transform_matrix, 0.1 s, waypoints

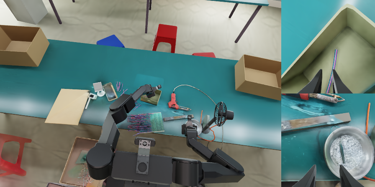R 350 -316 103, 57 -11 -82, 1 -99 14, 35. L 643 -28 54, 38 -22 -90, -85 -46 -25, 15. Camera -102 18 1269, 52 3 -86, 10 -99 2
right matrix: 0.824 0.011 0.566 0.350 0.090 -0.990 -0.112 -0.316 0.559 0.143 -0.817 0.103; gripper: 0.035
left matrix: 0.358 -0.852 0.382 0.643 -0.859 -0.461 -0.224 -0.028 0.367 -0.248 -0.897 0.054; gripper: 0.015

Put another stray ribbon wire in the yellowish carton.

right matrix: 0.832 0.016 0.555 0.350 0.095 -0.989 -0.113 -0.316 0.547 0.147 -0.824 0.103
left matrix: 0.541 -0.753 0.375 0.630 -0.765 -0.626 -0.154 -0.007 0.350 -0.203 -0.914 0.095; gripper: 0.020
